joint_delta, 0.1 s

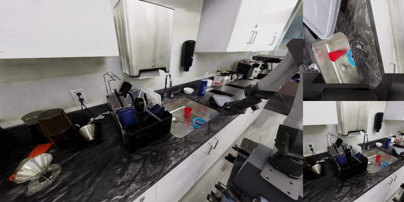R joints -57 115 54 -2 -22 57, 289 -264 227, 55 -14 -82, -78 28 -57, 45. Camera 84 463 620, 75 -47 -47, -53 -84 -1

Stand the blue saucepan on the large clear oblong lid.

R604491576390647494499
